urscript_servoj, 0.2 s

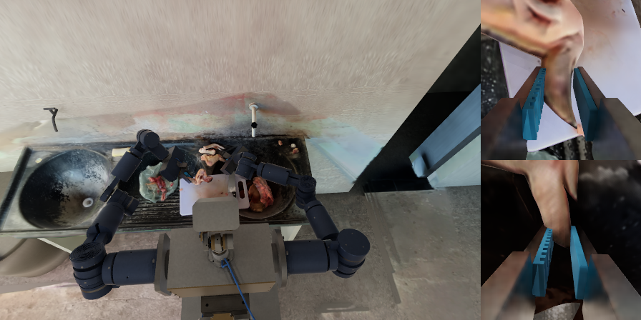R joints 166 -100 -3 50 62 -49 -166, 597 -18 -13, 45 35 -82, 77 -61 17, 13. L joints -145 -87 131 -65 -71 98 51, 459 167 63, -26 -51 -82, -96 17 21, 21. Camera -185 -44 1234, 53 -3 -85, -6 -100 0
servoj([2.8889, -1.7443, -0.0590, 0.8648, 1.0815, -0.8507, -2.8921]) # right
rq_move(219) # right
servoj([-2.5275, -1.5220, 2.2918, -1.1348, -1.2426, 1.7184, 0.8934]) # left
rq_move(197) # left

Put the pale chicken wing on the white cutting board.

rq_move(255) # right
servoj([-2.4715, -1.5094, 2.3054, -1.1776, -1.2274, 1.6953, 0.8979]) # left
rq_move(255) # left
